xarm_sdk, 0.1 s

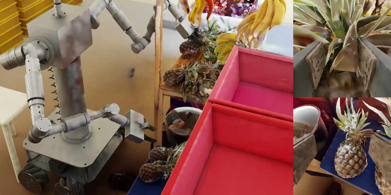R 536 -152 610, 65 45 -61, 40 -89 -23, 63. L 597 380 887, 70 0 -71, -1 -100 -1, 31. Camera 1045 -1422 1849, -32 74 -59, 92 39 0
right.set_servo_cartesian([535.5, -151.5, 610.0, -159.8, -49.1, 8.8])
right.set_gripper_position(683)
left.set_servo_cartesian([597.5, 379.8, 886.6, -179.3, -44.6, -0.9])
left.set_gripper_position(341)

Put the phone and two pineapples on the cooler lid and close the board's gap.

right.set_servo_cartesian([535.6, -151.5, 610.0, -159.8, -49.1, 8.8])
right.set_gripper_position(680)
left.set_servo_cartesian([592.7, 378.9, 902.3, -179.4, -44.3, -0.8])
left.set_gripper_position(0)
